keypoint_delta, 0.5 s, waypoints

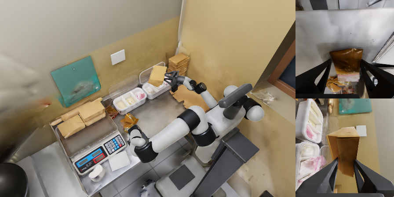R 121 979 973, -95 7 31, -5 -100 6, 39. L -61 1233 601, -8 99 11, -83 0 -56, 76. Camera 1251, 0 78 63, 100 -1 0

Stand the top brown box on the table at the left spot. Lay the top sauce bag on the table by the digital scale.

R494520465493496473491504467 L500498502488500493512500507
